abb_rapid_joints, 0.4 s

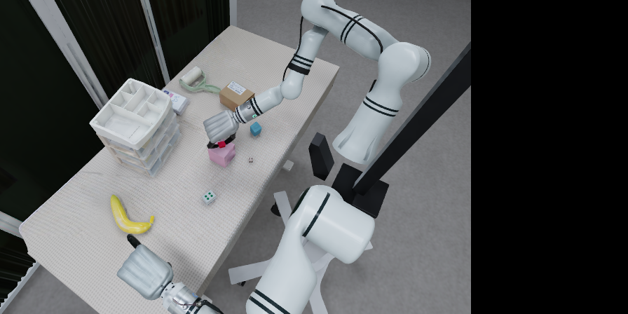R joints 71 -81 5 -101 -37 39 -61, 381 -11 88, -15 9 -98, 54 84 0, 21, tips -15 95 114, -34 116 140, -33 83 87, -45 85 69, -60 80 59. L joints -2 -66 0 -92 91 90 6, 303 402 181, 50 -30 -81, 85 1 53, 105, tips -9 67 142, 4 160 146, 14 81 85, 30 86 76, 47 83 69. Camera 31 413 915, 29 -42 -86, -83 -56 0
T_ROB_R: MoveAbsJ [70.8,-81.1,5.3,-101.4,-37.0,39.2,-60.6], vmax, fine, tool0;
T_ROB_R: g_MoveTo 21.4;
T_ROB_R: Set_thumb [-15.3,94.9,113.8];
T_ROB_R: Set_index [-33.6,115.8,139.8];
T_ROB_R: Set_middle [-33.0,82.5,87.4];
T_ROB_R: Set_ring [-44.7,84.7,69.1];
T_ROB_R: Set_little [-60.2,79.5,59.3];
T_ROB_L: MoveAbsJ [-2.2,-66.4,-0.1,-92.0,90.5,89.9,5.5], vmax, fine, tool0;
T_ROB_L: g_MoveTo 105.0;
T_ROB_L: Set_thumb [-9.0,66.7,141.9];
T_ROB_L: Set_index [4.5,159.8,146.0];
T_ROB_L: Set_middle [13.7,81.2,84.9];
T_ROB_L: Set_ring [30.0,85.6,76.0];
T_ROB_L: Set_little [46.7,83.4,69.4];

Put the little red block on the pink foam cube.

T_ROB_R: MoveAbsJ [63.5,-72.7,5.5,-108.6,-50.3,35.1,-57.2], vmax, fine, tool0;
T_ROB_R: g_MoveTo 10.4;
T_ROB_R: Set_thumb [-15.5,94.7,114.3];
T_ROB_R: Set_index [-33.6,116.1,139.9];
